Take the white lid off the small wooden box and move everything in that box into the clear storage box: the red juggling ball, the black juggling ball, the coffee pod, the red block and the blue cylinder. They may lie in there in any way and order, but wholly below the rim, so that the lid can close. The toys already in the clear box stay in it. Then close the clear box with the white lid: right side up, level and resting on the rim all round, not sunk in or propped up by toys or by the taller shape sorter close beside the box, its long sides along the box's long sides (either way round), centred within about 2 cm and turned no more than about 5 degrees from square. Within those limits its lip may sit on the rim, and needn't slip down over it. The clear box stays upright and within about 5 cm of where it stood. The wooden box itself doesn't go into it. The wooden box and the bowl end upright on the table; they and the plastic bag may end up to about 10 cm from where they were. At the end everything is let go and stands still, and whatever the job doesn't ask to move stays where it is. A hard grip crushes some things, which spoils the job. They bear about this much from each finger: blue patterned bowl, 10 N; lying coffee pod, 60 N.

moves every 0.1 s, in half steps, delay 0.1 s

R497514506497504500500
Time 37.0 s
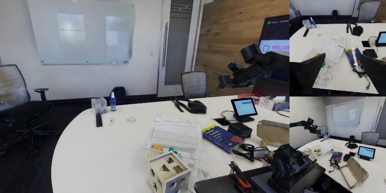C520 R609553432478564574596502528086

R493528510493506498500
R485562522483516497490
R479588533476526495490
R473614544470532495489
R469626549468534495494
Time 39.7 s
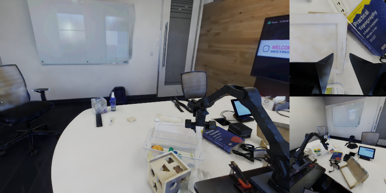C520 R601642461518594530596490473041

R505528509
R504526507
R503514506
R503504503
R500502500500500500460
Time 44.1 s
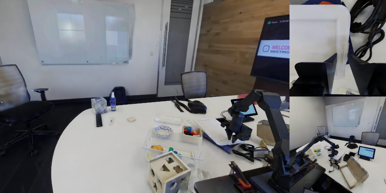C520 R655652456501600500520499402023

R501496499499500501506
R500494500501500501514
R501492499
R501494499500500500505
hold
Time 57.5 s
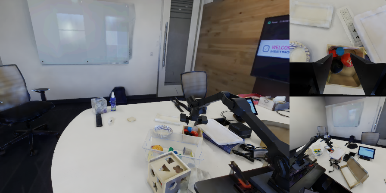C520 R596645491504588547599503486047

R497548517
R497536517
R498528513
R498512507
R500504503
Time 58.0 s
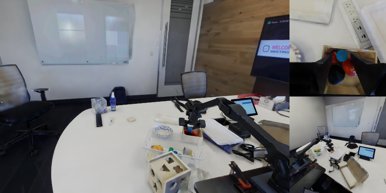C520 R596655494503589546599503488047

R499500501500500500494
R499500501500500500494
R500500500500500500488
R500502500500500500488
R503500500500500500488
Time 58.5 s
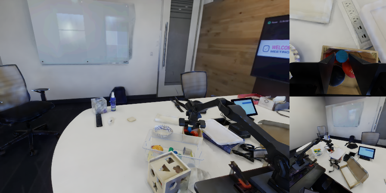C520 R596655494503589546599503488032

R500498500500500500488
R497500500500500500494
R499500501500500500488
R501498501500500500488
R501500501500500500494
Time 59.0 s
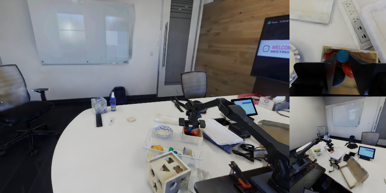C520 R596655494503589546599503488025

R499500499500500500488
R500500500500500500494
R500500500500500500494
R501484499501500499494
R504470496500500500504
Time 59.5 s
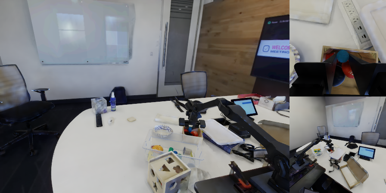C520 R596655494503589546599503488024

R510440493
R512420489
R499418473500496500500
R487422460500492500500
R454440428499482499500
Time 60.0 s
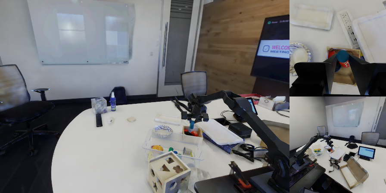C520 R597638491502589546599503489024

R431452406499474499500
R416458390499470499500
R416458390500470500500
R414468388500470500500
R413478387500470497500
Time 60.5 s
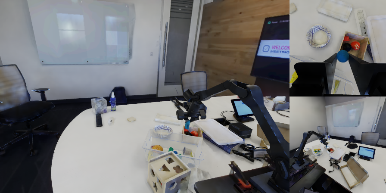C520 R579625467492589545599503512024

R418496393500472497500
R425506403500472500500
R450510432500480500500
R469508455500488500500
R486502483
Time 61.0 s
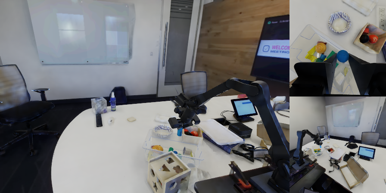C520 R562625444483589542594502534024

R495500494
hold
hold
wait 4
R500512500
R500526500
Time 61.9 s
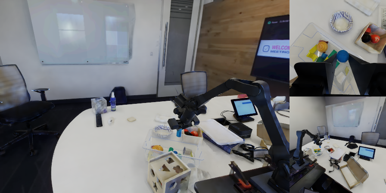C520 R561625443483589542594502535024

R499562501
R499588501
R499600501
R499600501
R500582500
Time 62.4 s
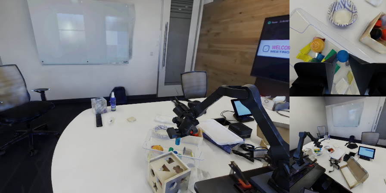C520 R560642443483589542594502535024

R500560500
R500538500
R500530500
R500516500499500499519
R499506501499500499519
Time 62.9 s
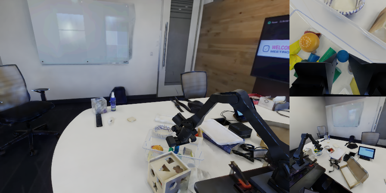C520 R561655443483589542594502535027

R499500501500500500512
hold
R503504497
R503504497
hold
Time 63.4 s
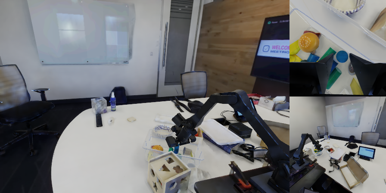C520 R561655443483589542594502535042

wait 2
R500488500
R500472500500498500500
R503440500499494499500
R503414500499492496500
R521414516499484493500
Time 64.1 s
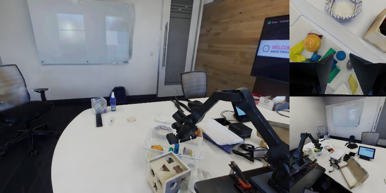C520 R561647443483589541593501537042

R539424532499476490500
R572456556496464484510
R590480572496456481510
R605506582496454479511
R606518584496454479505
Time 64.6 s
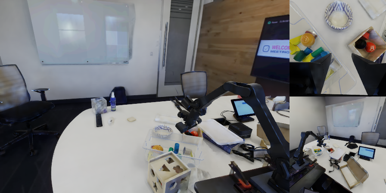C520 R575635456481592533579494561053

R604528581496456479511
R602532582496456481507
R590530572496462484509
R579526563498466486500
R554518543499478490505
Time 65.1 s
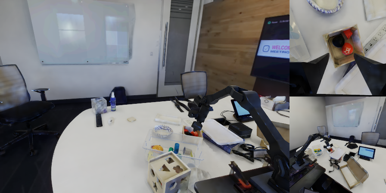C520 R600642475484596523550487586067

R533512526499486493500
R512506510497494497500
R506502503
hold
hold
